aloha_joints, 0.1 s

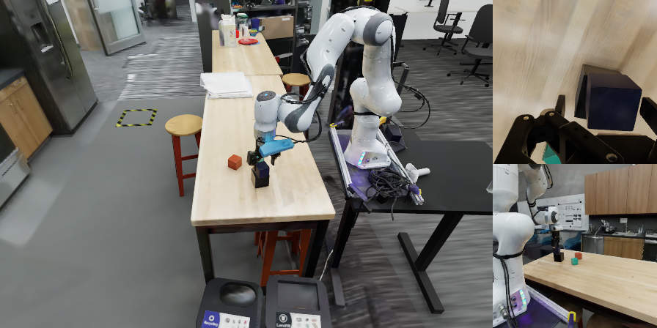R joints 22 10 2 -133 -4 145 89, 469 217 102, -1 -1 -100, 88 48 -1, 88. Camera 492 1149 873, 4 -78 -63, -100 -6 0
[0.389, 0.180, 0.041, -2.326, -0.064, 2.526, 1.550, 0.99]

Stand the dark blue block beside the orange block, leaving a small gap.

[0.388, 0.203, 0.041, -2.315, -0.062, 2.548, 1.547, 0.54]
